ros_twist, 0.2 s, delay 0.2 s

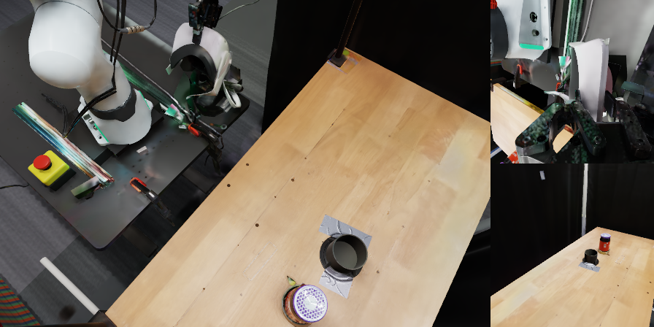R 22 290 157, 13 -53 -84, -19 82 -55, 37. Camera 581 -147 785, -30 33 -90, 74 67 0

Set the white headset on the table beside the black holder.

twist: {linear: {x: 0.000, y: 0.000, z: 0.106}, angular: {x: 0.00, y: -0.01, z: 0.00}}
gripper: {position: 0.000}
